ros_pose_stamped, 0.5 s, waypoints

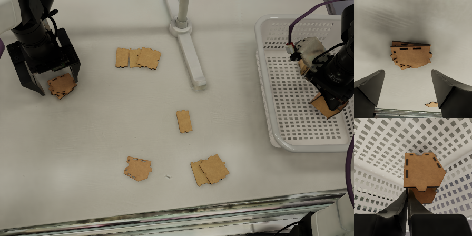R 312 -417 82, -2 -7 -100, 71 -70 3, 2. L 378 220 36, 1 0 -100, 44 -90 1, 73. Camera 21 5 719, 37 -9 -93, -2 -100 9
right_pose: {position: {x: 0.3115, y: -0.4171, z: 0.0821}, orientation: {x: 0.923, y: 0.384, z: -0.021, w: 0.027}}
right_gripper: {position: 0.0024}
left_pose: {position: {x: 0.3783, y: 0.2202, z: 0.0359}, orientation: {x: 0.974, y: 0.227, z: 0.005, w: 0.002}}
left_gripper: {position: 0.0732}

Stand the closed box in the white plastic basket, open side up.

right_pose: {position: {x: 0.2972, y: -0.4175, z: 0.0666}, orientation: {x: 0.921, y: 0.385, z: -0.050, w: 0.017}}
right_gripper: {position: 0.0000}
left_pose: {position: {x: 0.3774, y: 0.2203, z: 0.0356}, orientation: {x: 0.974, y: 0.227, z: 0.003, w: 0.001}}
left_gripper: {position: 0.0729}
